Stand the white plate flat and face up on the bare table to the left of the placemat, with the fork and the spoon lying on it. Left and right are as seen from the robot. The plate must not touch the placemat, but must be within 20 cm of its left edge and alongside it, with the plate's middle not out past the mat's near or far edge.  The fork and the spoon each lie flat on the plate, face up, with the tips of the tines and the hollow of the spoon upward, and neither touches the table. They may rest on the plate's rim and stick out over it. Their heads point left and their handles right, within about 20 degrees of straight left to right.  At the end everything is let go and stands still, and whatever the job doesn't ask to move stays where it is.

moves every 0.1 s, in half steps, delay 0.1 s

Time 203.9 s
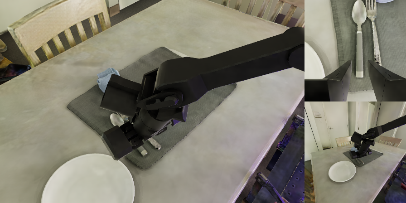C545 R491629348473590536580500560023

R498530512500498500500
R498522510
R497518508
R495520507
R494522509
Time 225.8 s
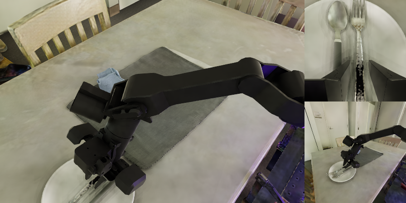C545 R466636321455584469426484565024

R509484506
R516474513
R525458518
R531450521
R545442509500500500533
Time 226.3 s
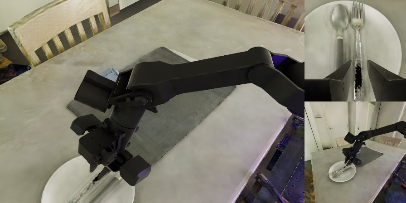C545 R470629323455584469426484565022

R559440501500500500533
R565442498500500498540
R563442498500498500530
R538466500500500500520
R514490498
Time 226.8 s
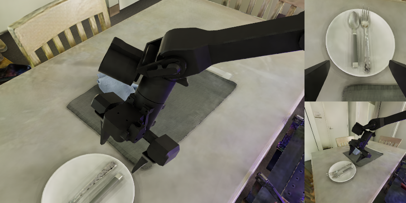C545 R483614324455584469426484565086

hold
hold
hold
hold
hold
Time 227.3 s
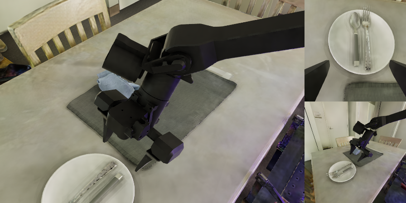C545 R484614324455584469426484565087

hold
hold
hold
hold
hold
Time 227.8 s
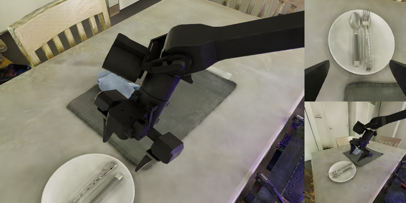C545 R484614324455584469426484565087

hold
hold
hold
hold
hold
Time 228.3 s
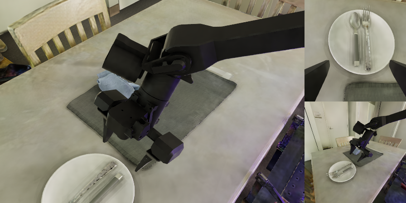C545 R484614324455584469426484565087

done
